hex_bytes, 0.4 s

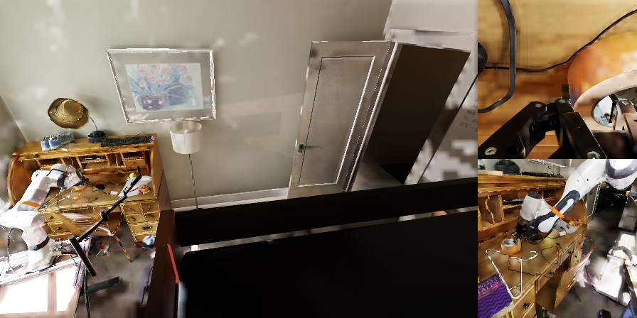R -1575 1426 1790, -8 89 45, -99 0 -16, 32. Camera 1466, 0 53 85, 100 0 0

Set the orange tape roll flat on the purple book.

7FA8037C88097FB7FBFE8
